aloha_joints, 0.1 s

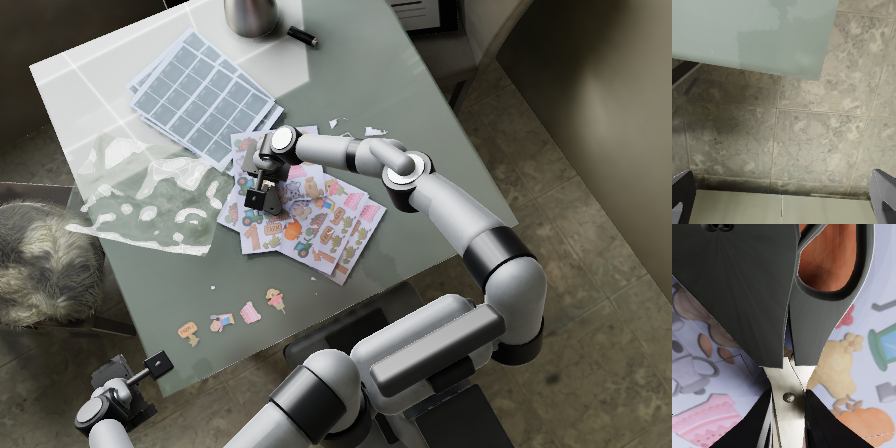R joints -61 -7 -83 -39 -16 -5 -62, 504 48 27, 0 -2 -100, 68 73 -1, 16. L joints -67 99 -96 -96 -2 -7 -43, 192 500 108, 0 0 -100, -99 -15 0, 87. Camera 33 128 1391, 21 -11 -97, -46 -89 0
[-1.171, 1.735, -1.682, -1.674, -0.027, -0.130, -0.752, 0.96, -1.067, -0.122, -1.441, -0.685, -0.279, -0.081, -1.077, 0.17]

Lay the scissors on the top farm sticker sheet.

[-1.171, 1.735, -1.682, -1.674, -0.027, -0.130, -0.752, 0.97, -1.056, -0.126, -1.437, -0.675, -0.293, -0.098, -1.062, 0.03]
